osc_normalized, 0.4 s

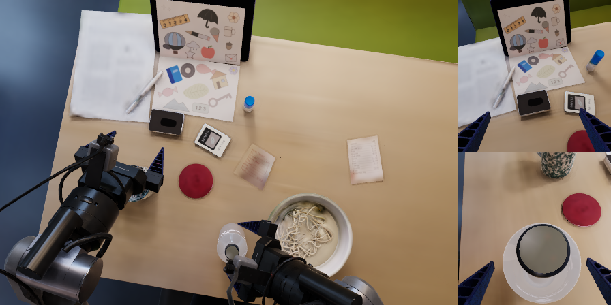R 246 -19 131, 10 70 -70, 99 -13 0, 103. L 436 217 216, 79 -13 -60, -16 -99 0, 103. Camera 407 16 904, 6 2 -100, 18 -98 -1

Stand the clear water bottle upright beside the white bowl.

[0.001, 0.018, -0.011, 0.000, 0.000, 0.000, 0.10, 0.000, 0.000, 0.000, 0.000, 0.000, 0.000, -1.00]
